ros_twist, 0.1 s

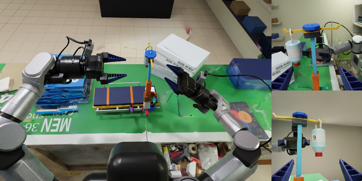R 470 -182 410, 21 79 58, 97 -25 0, 80. L 433 11 478, 4 -100 4, -100 -4 -3, 79. Camera -5 -1 922, 59 -6 -81, -4 -100 4

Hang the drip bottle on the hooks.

right_twist: {linear: {x: 0.001, y: -0.017, z: -0.015}, angular: {x: 0.00, y: 0.00, z: 0.00}}
right_gripper: {position: 0.080}
left_twist: {linear: {x: -0.001, y: 0.014, z: -0.008}, angular: {x: 0.00, y: 0.00, z: 0.00}}
left_gripper: {position: 0.080}
